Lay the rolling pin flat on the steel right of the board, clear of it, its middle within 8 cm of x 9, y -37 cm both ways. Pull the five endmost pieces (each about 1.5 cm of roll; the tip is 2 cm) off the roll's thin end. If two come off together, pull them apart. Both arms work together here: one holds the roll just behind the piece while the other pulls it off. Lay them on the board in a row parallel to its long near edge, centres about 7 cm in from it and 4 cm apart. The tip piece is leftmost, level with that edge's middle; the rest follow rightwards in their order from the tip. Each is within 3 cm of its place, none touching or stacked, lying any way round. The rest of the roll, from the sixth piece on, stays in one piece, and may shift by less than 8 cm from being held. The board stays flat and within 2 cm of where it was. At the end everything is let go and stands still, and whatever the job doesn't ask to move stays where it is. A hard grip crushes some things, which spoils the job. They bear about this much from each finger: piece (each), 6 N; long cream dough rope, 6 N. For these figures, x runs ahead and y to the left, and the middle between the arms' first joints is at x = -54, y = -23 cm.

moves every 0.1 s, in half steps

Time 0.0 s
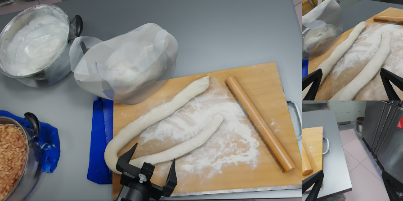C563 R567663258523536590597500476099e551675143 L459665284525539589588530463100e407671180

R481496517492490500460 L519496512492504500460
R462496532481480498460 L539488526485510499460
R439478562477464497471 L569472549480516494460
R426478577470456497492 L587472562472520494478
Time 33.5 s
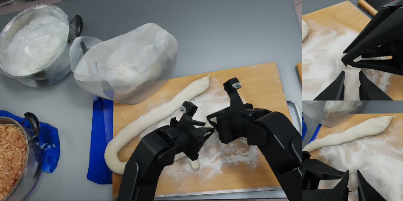C563 R495669306432562540573551544012e562640217 L494675301568560542567474430019e425666214

R549502509489512507500
R535508508494508501500
R515508505
R511508504
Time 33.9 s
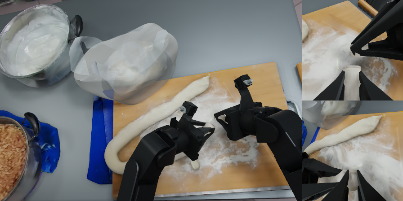C563 R499669307433562540574554540012e564640216 L494675301568560542567474430019e425666214

R511508504
R511508504
R509506504
R507504504
R505500503
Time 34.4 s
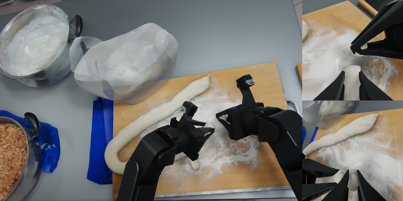C563 R500670307433563540574554539012e564640216 L494675301568560542567474430019e425666214

R502498501
R502496501
hold
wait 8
R499502480508504490500
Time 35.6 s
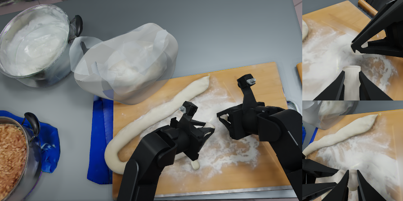C563 R501670308435563542576553538012e565641215 L494675301568560542567474430019e425666214

R499506459516508482500
R485508419526508471500
R473518395529510464500
R456504385533504467500
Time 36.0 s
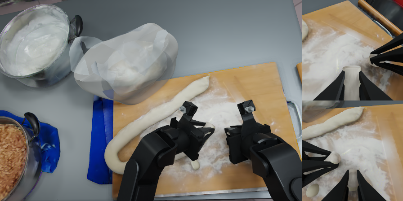C563 R504673296458568560591526533012e569649205 L494675301568560542567474430019e425666214

R454498392535504467500
R449504415528504473500
R441518432518500481500e463540466
R446520463510500489500e459530481
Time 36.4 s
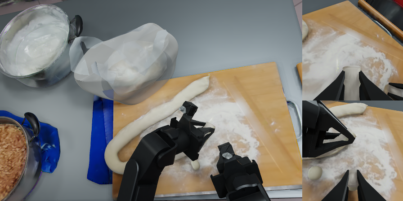C563 R499675282476563574595500530012e567656196 L494675301568560542567474430019e425666214

R439520477502498501500
R456512490
R474514494501500498500
R485514495499500496522
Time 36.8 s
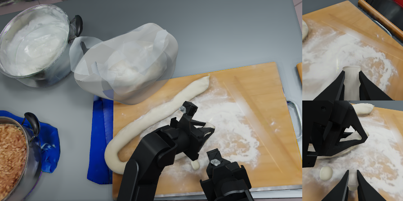C563 R494676281477561576595499530017e563659196 L494675301568560542567474430019e425666214

R482512492498498500522
R484508493499498502513
R486508493
R486510493
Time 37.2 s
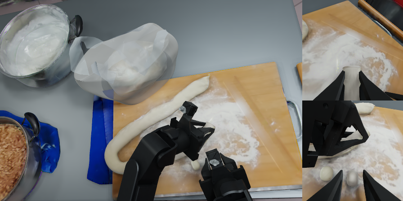C563 R494676281477561576595499530034e562659196 L494675301568560542567474430019e425666214

R486510493
R488506495
R493504497
R496502499
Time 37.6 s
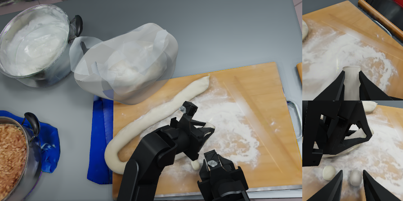C563 R493677281476561575595500530034e562659196 L494675301568560542567474430019e425666214

R498490499
R498476499
R506456501501500504500
R513440503502500508500
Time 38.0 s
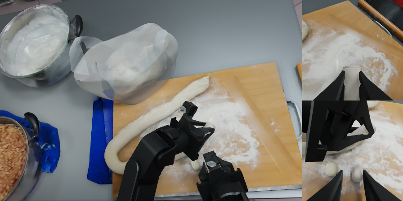C563 R492676279475564573595502531034e562659196 L494675301568560542567474430019e425666214

R552442512491506525516
R593454519482510537516
R600466532475518543509
R570472535469520551500
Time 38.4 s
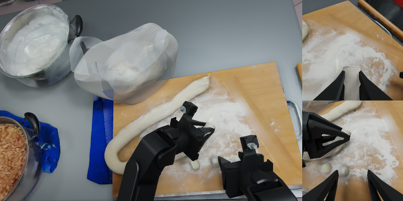C563 R504670281460567562591535521049e568658193 L494675301568560542567474430019e425666214

R523468538468518555500
R509472539465516553500
R502470543466516555500 L498502500503498505500
R507472546466518555500e446504525 L500504500507498511500
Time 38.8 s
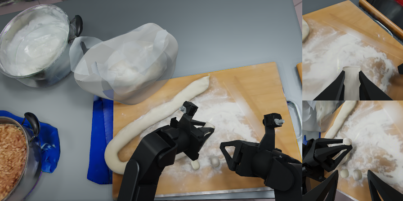C563 R504666286438561549570572498049e562659195 L494675301566561543568476430019e425666215

R505478540472516546500e454502521 L502506500512498516500
R502482533476514537500 L504504501515498519500
R506484523483508525500 L505508497513500522500
R507484521492506516500 L505514497513500522500
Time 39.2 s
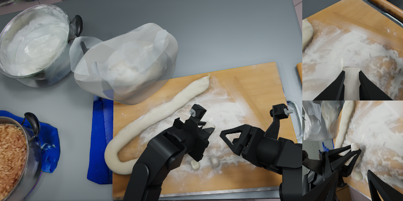C563 R503664291428553545550584481049e555660198 L494677302555566550571493430019e425665215

R507488513496504509500 L505516497508500517500
R506490509 L504518493501500512500
R504488507 L503516495498500509500
R504488507e514490507 L503514495
